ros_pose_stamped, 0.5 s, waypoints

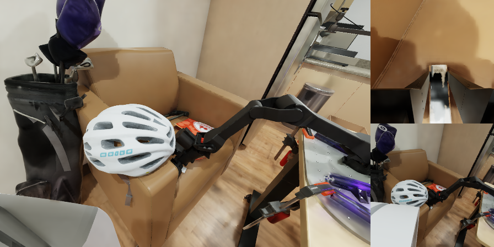R 518 260 -199, 54 18 -82, 29 -96 -2, 25. Camera 249 591 343, 47 -66 -58, -74 -65 14
pose: {position: {x: 0.5177, y: 0.2597, z: -0.1985}, orientation: {x: -0.945, y: -0.135, z: -0.292, w: 0.053}}
gripper: {position: 0.0255}

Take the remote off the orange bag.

pose: {position: {x: 0.5206, y: 0.2614, z: -0.2004}, orientation: {x: -0.945, y: -0.138, z: -0.292, w: 0.053}}
gripper: {position: 0.0153}
